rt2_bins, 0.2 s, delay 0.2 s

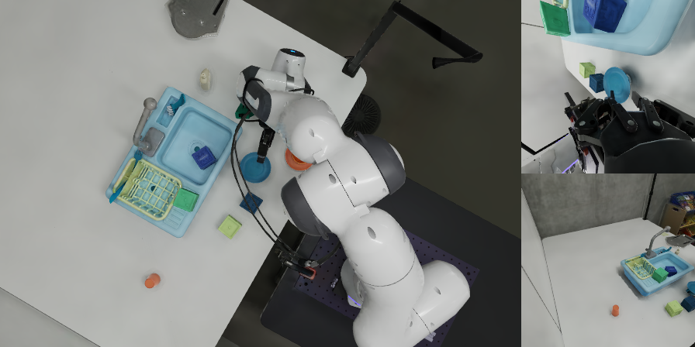R 430 -167 64, -15 75 -65, 10 -64 -76, 47. Camera 391 -66 1319, 1 -4 -100, -88 -48 1

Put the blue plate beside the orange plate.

0 128 127 128 129 128 128 119
